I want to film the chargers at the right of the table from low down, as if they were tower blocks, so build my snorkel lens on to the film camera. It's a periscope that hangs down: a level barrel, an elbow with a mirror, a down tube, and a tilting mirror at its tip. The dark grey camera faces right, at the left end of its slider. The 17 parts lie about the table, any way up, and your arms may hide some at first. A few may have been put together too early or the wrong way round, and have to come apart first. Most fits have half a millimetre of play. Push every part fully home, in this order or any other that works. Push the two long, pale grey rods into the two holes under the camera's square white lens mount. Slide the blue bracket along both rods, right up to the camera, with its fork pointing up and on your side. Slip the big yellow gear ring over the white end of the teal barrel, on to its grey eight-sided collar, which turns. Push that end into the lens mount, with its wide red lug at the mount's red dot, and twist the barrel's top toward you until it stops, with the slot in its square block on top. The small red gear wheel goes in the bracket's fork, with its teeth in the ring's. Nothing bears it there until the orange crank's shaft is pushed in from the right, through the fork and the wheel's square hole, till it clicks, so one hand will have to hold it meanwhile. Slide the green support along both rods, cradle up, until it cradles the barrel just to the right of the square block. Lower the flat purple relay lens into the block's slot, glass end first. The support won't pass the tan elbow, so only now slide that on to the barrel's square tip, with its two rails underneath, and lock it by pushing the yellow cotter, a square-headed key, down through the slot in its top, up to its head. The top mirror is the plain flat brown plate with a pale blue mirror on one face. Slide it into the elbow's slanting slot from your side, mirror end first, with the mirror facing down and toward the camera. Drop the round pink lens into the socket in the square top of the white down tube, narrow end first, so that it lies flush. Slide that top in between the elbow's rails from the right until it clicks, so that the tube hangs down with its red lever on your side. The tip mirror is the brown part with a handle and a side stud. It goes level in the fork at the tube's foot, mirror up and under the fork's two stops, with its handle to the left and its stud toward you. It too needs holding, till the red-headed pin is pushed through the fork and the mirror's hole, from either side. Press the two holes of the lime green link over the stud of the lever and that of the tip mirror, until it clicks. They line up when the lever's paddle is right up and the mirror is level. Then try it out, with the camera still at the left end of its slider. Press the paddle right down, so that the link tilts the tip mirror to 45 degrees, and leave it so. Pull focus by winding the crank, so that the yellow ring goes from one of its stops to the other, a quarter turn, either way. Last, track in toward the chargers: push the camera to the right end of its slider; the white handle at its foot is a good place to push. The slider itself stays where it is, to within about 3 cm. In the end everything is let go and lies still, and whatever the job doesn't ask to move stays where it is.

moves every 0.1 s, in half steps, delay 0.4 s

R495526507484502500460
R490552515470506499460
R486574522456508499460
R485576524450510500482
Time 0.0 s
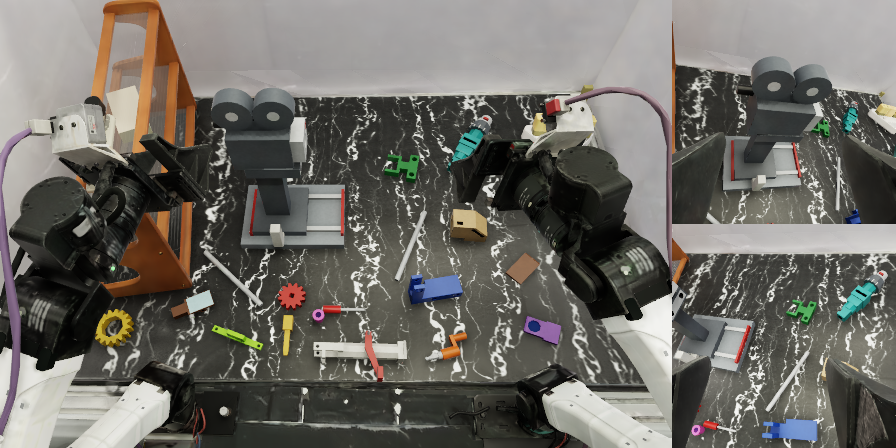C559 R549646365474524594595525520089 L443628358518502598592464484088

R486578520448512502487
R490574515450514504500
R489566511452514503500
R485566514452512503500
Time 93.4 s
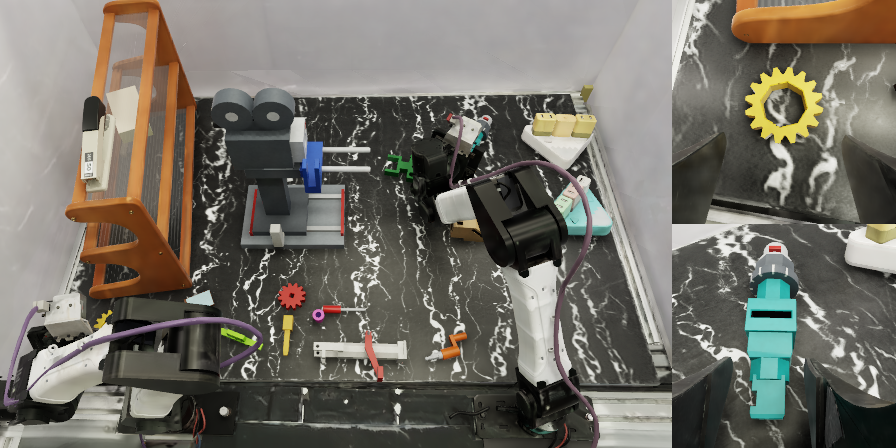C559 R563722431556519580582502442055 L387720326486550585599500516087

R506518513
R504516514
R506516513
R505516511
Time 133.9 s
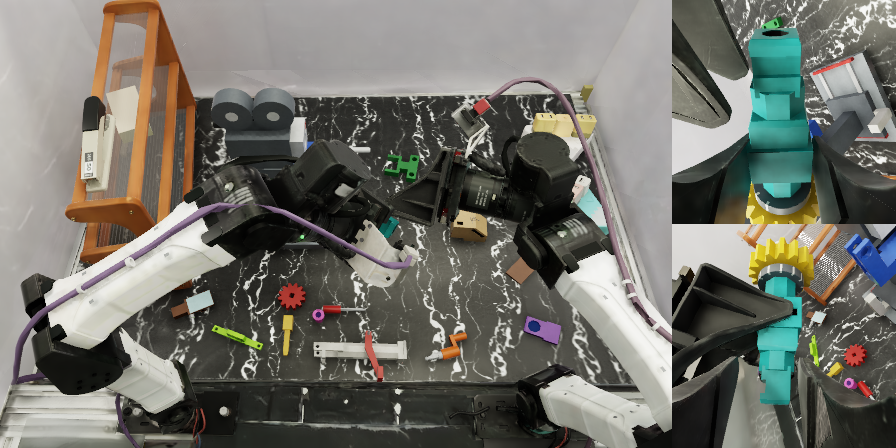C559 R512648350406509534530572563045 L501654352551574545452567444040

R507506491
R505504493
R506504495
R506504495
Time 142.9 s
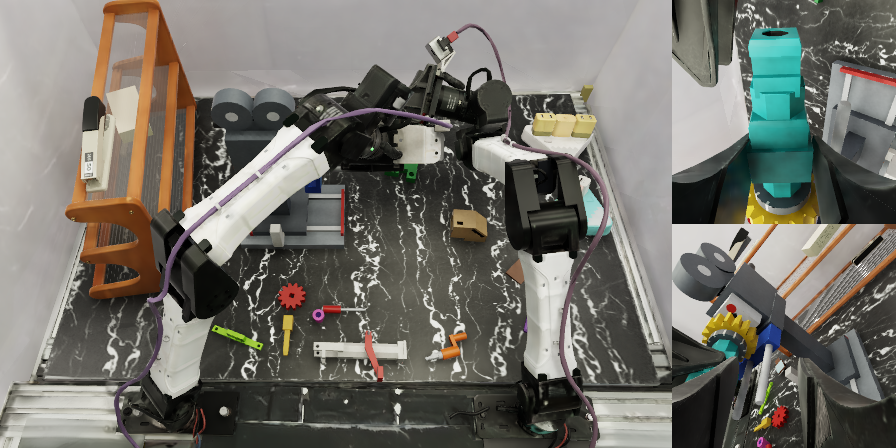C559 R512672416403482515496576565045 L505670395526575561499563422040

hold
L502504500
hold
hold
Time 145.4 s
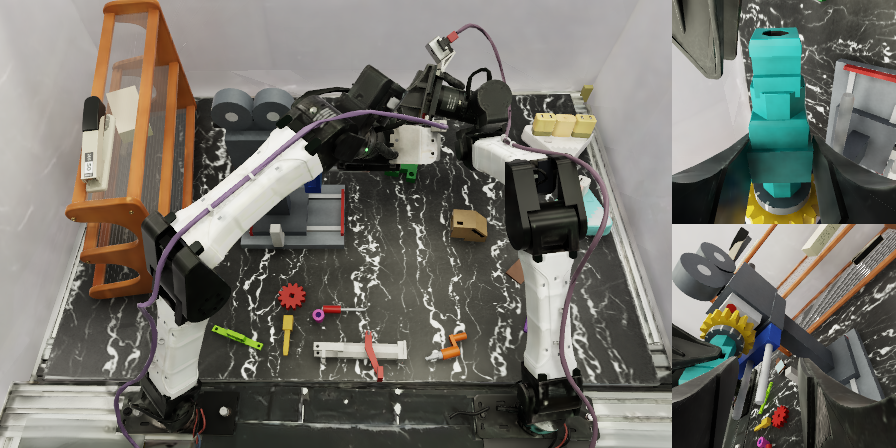C559 R512672416403482515496576565045 L503669395527574562499564423040

L468500500498496504490
L468502500499494506490
L468502502497494506490
L468502500497494506490
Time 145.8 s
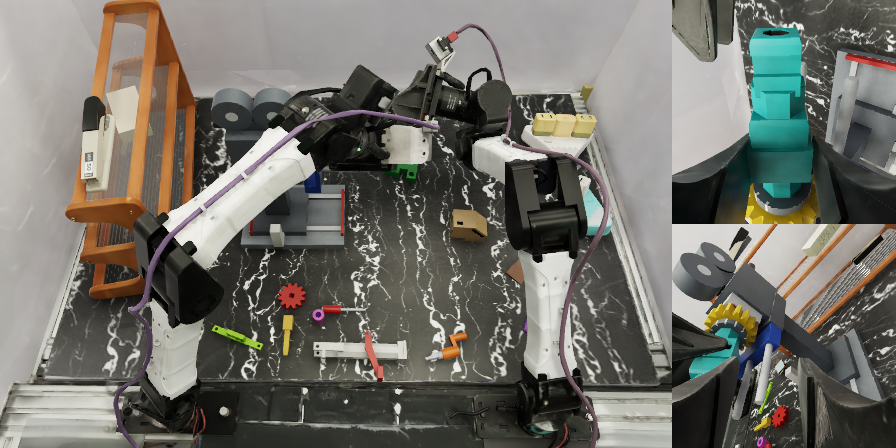C559 R512672416403482515496576565045 L500669395525574562499564423040

L468502500497494506490
L468502502497494506490
L468502500499494506490
L470502499499494506490
L470502499499494506490
L470502501497494508490
L500500500500500500490
hold
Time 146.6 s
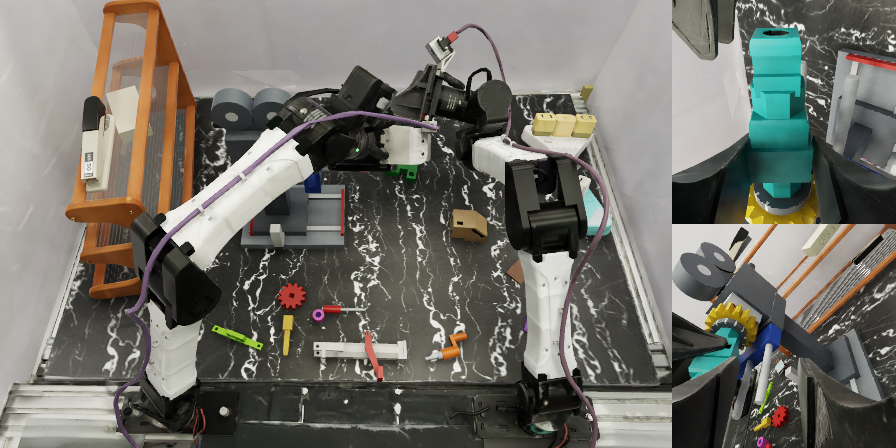C559 R512672416403482515496576565045 L500669395526574562499565424040

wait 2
L492500501506498501490
L486502502510498503490
L480502502517496506490
L480504502515494508490
L478504504521492510490
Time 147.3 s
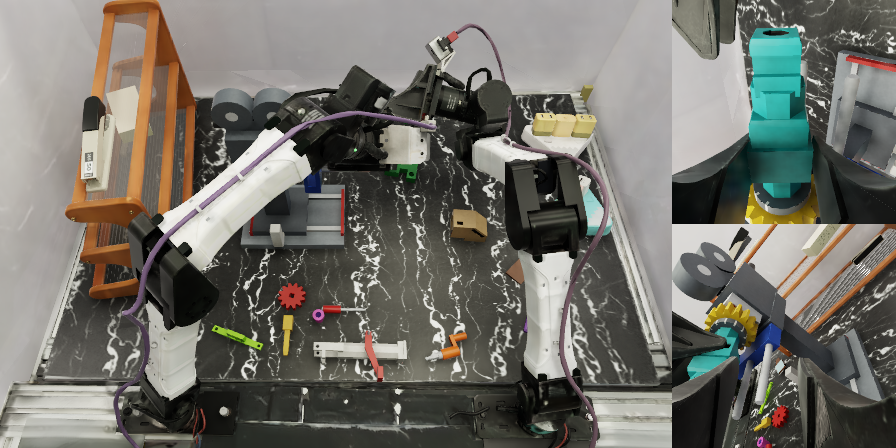C559 R512672416403482515496576565045 L500669395527573562499565424040

L479506506525490511490
L479506506531490511490
L479504508533488510490
L479504508535486510490
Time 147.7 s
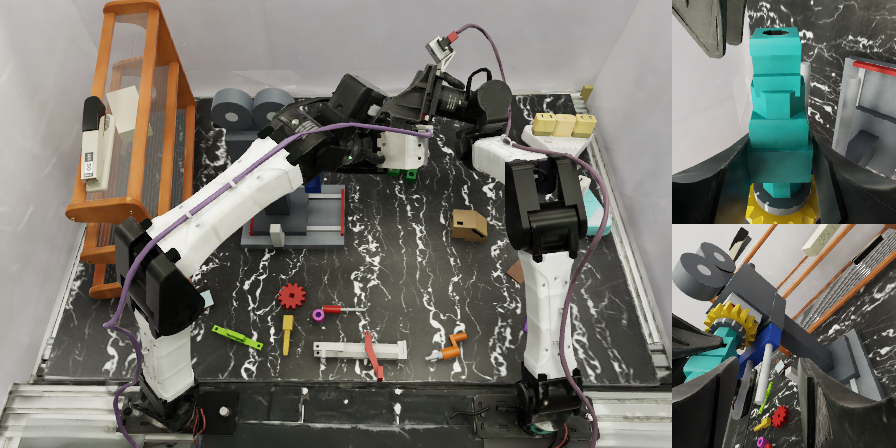C559 R512672416403482515496576565045 L500668395531569566499569428040

L479504508535486510490
L479502508535486508490
L479502508535484508490
L479502508535484508490
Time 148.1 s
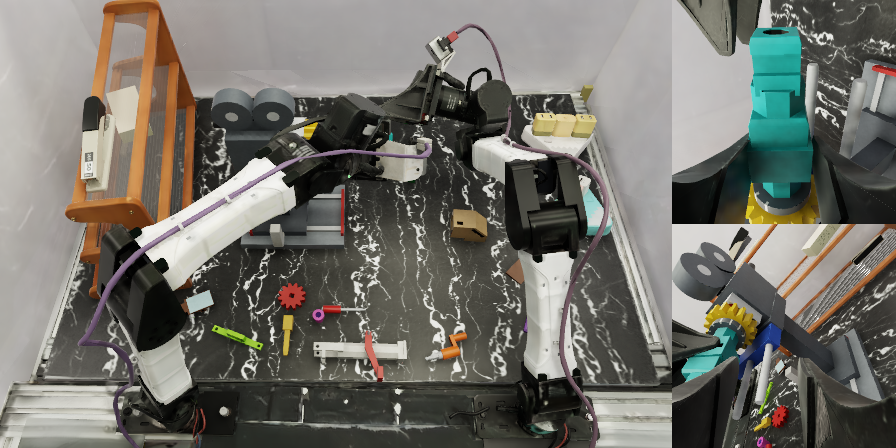C559 R512672416403482515496576565045 L500668395532558575499579439040

L479502508537484508490
L479502508537484506490
L479500508537484506490
L479500508537484504490
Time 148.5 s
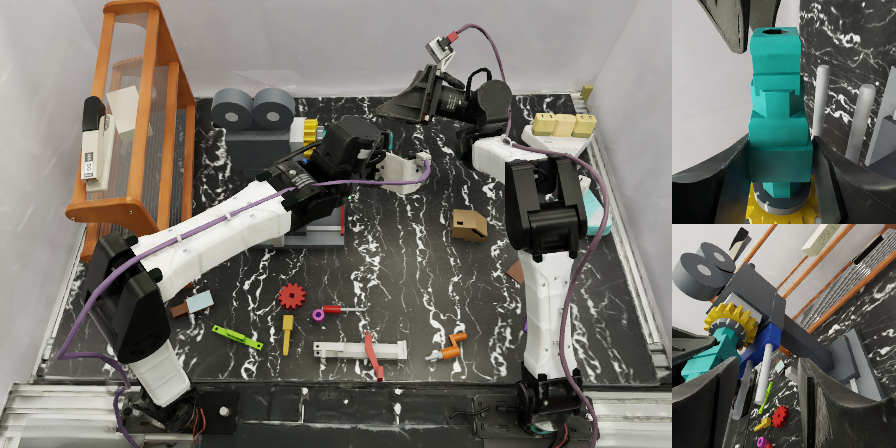C559 R512672416403482515496576565045 L500668395532545583499588452040

L479500508537482504490
L479500506538482502490
L481498506538482502490
L481498506538482500490
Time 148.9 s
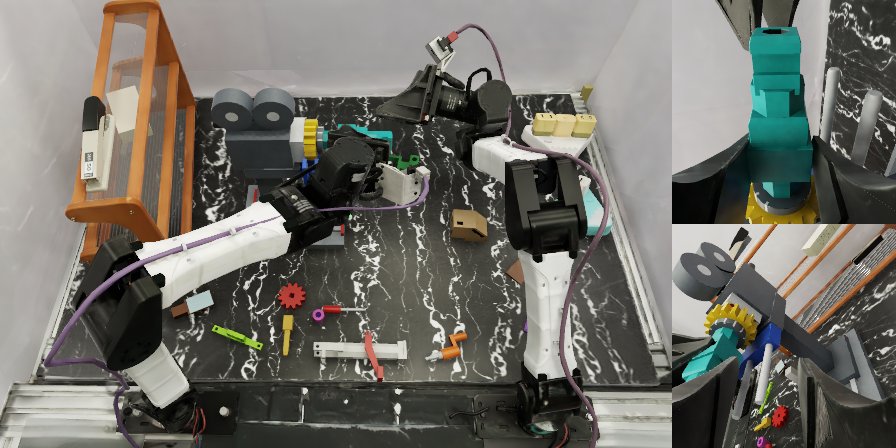C559 R512672416403482515496576565045 L500668395532531590499595468040

L481500508538482500490
L481500508538480500490
L481500508540480499490
L481498506530482499490
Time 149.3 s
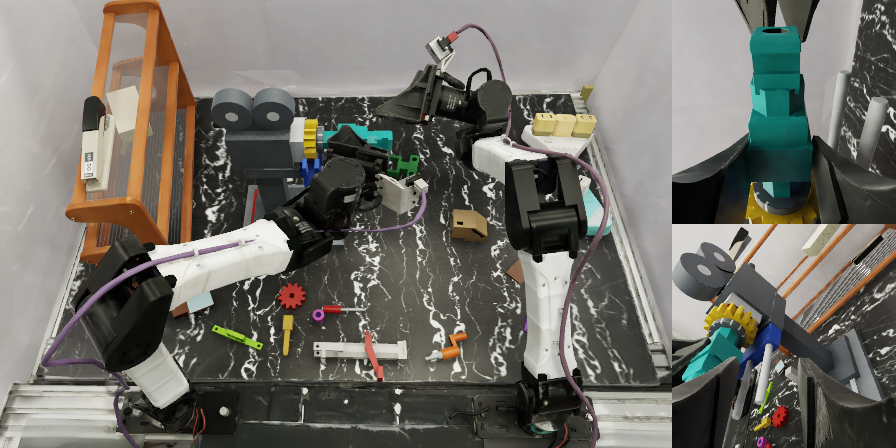C559 R512672416403482515496576565045 L500667395533516593500599483040

L481498506522484498490
L480498504514484496490
L500500500500500500490
hold
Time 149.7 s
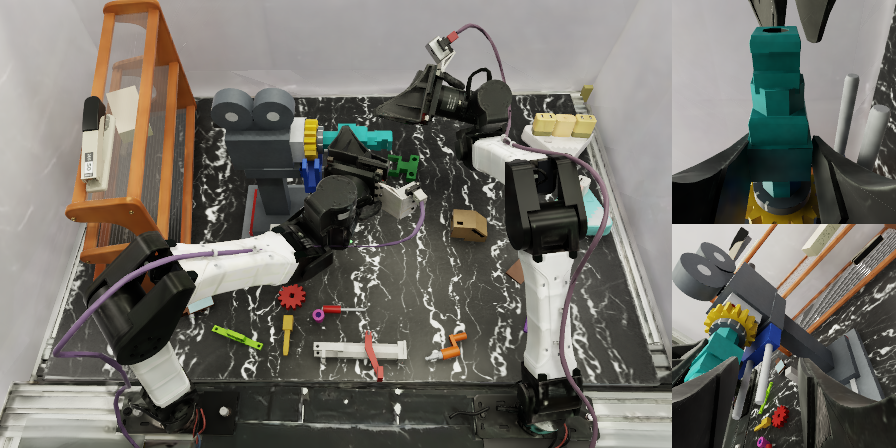C559 R512672416403482515496576565045 L500667395532501595499600499040

hold
hold
hold
L500500500502498500519
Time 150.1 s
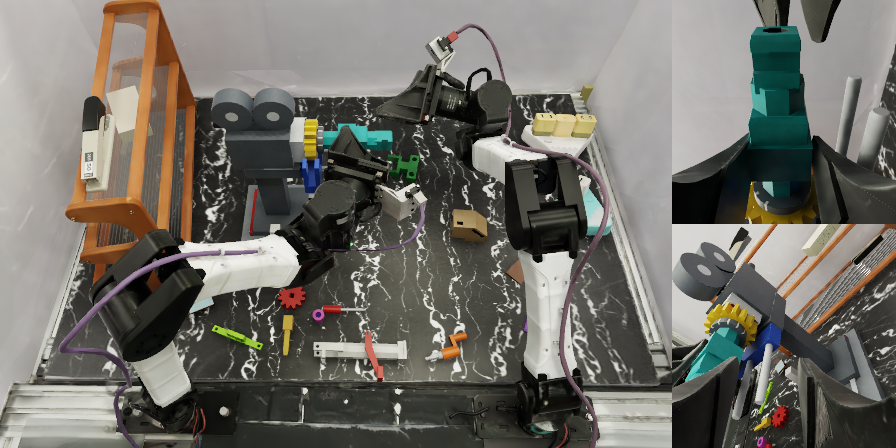C559 R512672416403482515496576565045 L500667395532499595499600501040

L500500500502498500519
L500500500502498500518
L514502496
L529506491500512498500
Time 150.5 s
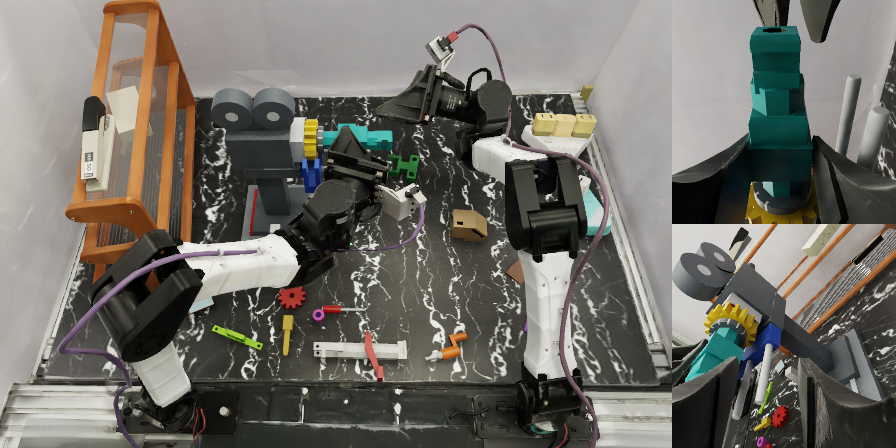C559 R512672416403482515496576565045 L500667395532499595499600501040

L527508493500510498500
L525508493500510500500
L525508493500510498500
L523508493500510498500
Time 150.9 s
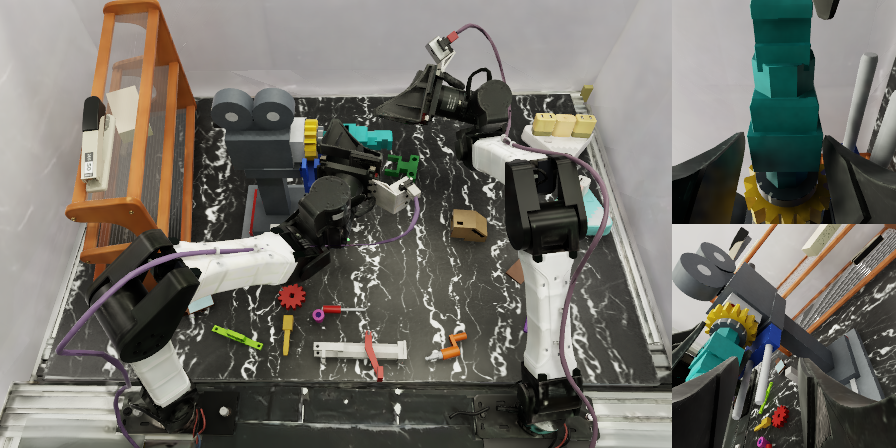C559 R512672416403482515496576565045 L496666397526499597499600502058

L518508498500506498500
L512510501
L509510487
L505512473
L503512459
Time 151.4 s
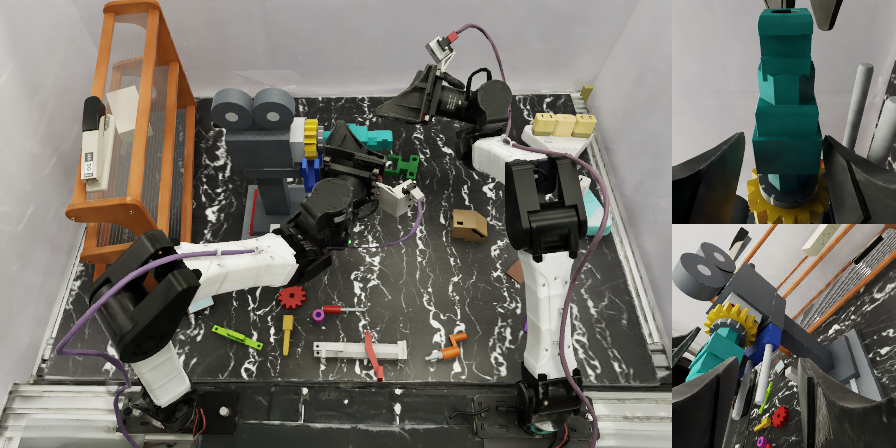C559 R512672416403482515496576565045 L498666396529498596499600502058

L495508456
L488492461
L485484474502496496500
L486488479502496496500
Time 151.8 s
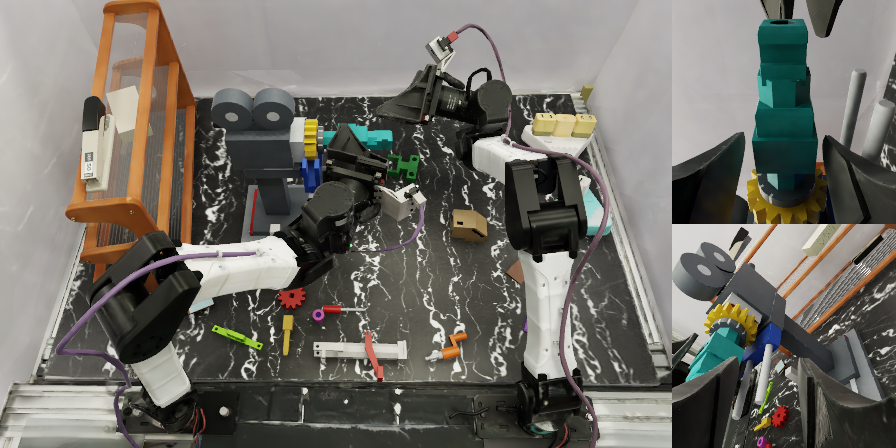C559 R512672416403482515496576565045 L500668393531499595498600502058

L486494481
L486500479
L488498479
L488494479
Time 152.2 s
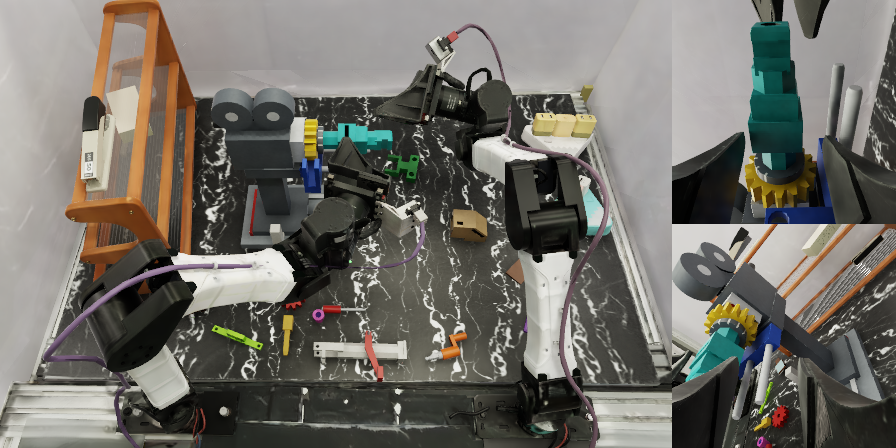C559 R512672416403482515496576565045 L500668388533499594498600502058

L488492479
L488492485
L489494491
L489494495
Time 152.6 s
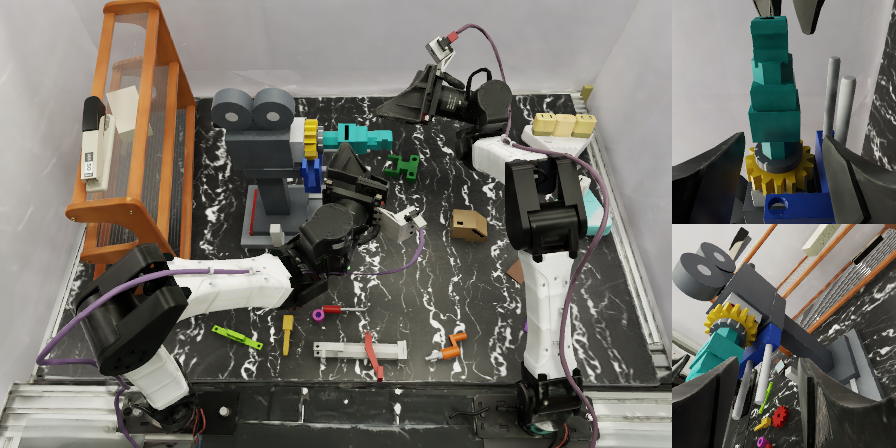C559 R512672416403482515496576565045 L500669385533500594498600501058

L490496497
L492496497
L492496497
L494496497
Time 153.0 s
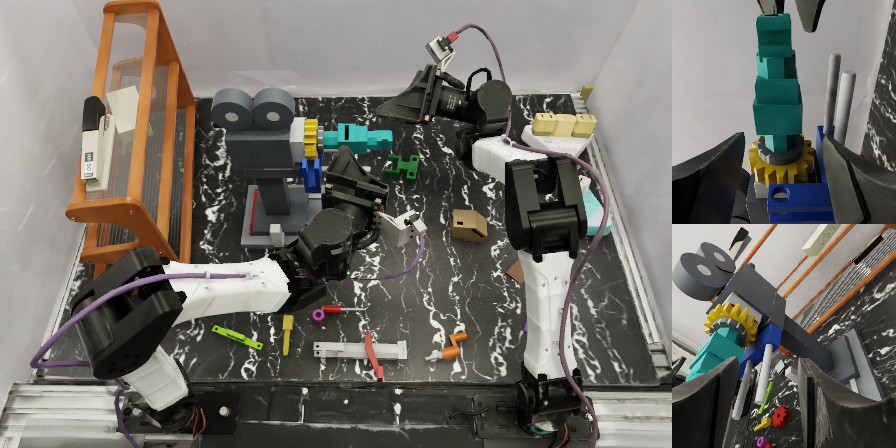C559 R512672416403482515496576565045 L500668383533499594498600501058

L496496498
hold
hold
hold
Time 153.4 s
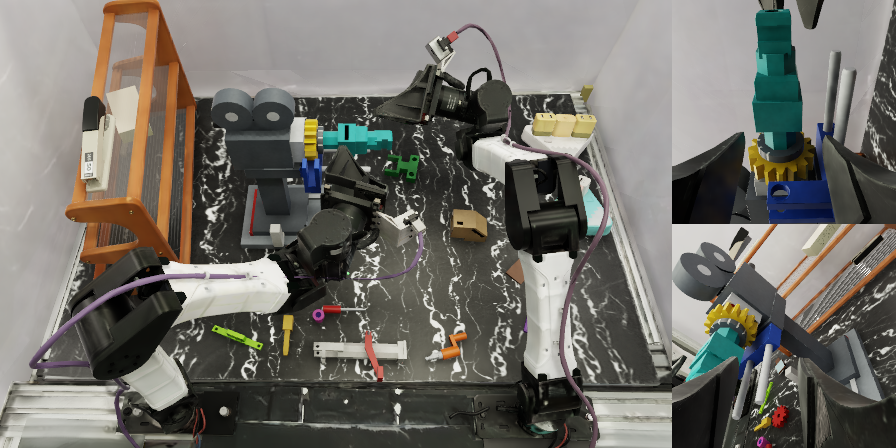C559 R512672416403482515496576565045 L499668383532499595498600501058

hold
R502510500501508494500 L502478498498498502500
R506522499503518488500 L503454494499496506500
R510532497504528481500 L503430492497494510500
R512518499511536477500 L505410491499492512500
R512510503519540474500 L501404492498490518500
